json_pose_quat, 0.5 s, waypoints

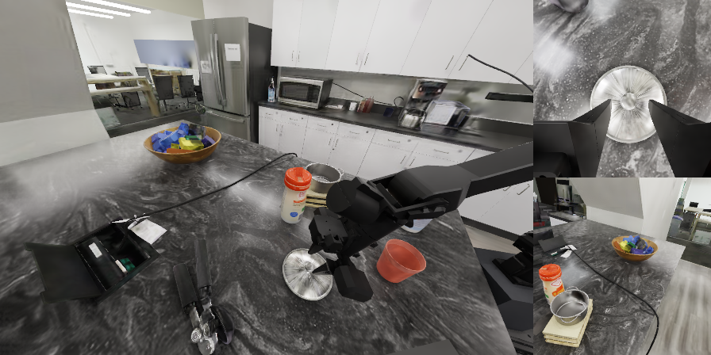R 534 100 55, 48 9 -87, 18 -98 -1, 42. Camera 625 318 428, 12 -81 -58, -98 -17 4
{"arm": {"position": [0.534, 0.100, 0.055], "rotation": [0.026, -0.963, -0.084, -0.253], "gripper": 0.042}}

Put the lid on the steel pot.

{"arm": {"position": [0.542, 0.101, 0.032], "rotation": [0.027, -0.963, -0.086, -0.255]}}
